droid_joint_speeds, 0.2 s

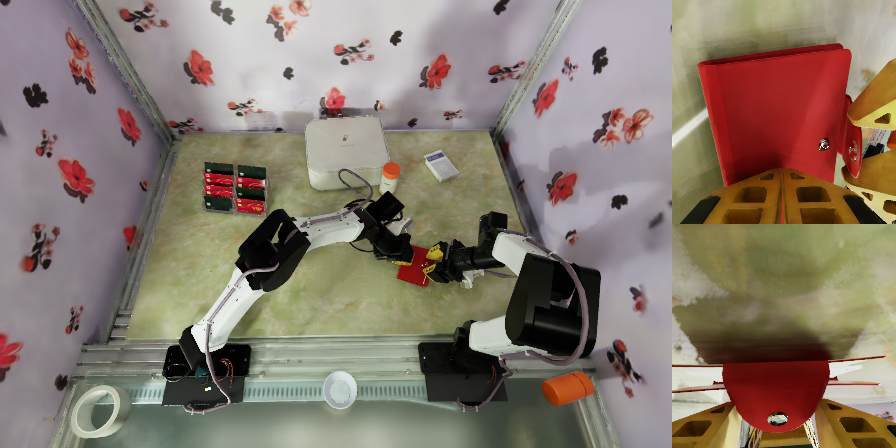R joints -15 83 35 -39 -41 96, 230 -254 43, 21 62 -75, -94 34 2, 37. L joints -54 139 104 -24 40 -40, 246 -205 25, -29 -69 -66, -28 -60 75, 0. Camera -113 -2 851, 50 -1 -86, -1 -100 0

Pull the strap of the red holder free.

[0.00, -0.09, 0.05, -0.12, 0.18, 0.01, 0.41, -0.01, -0.02, -0.04, 0.04, -0.01, 0.00, 1.00]
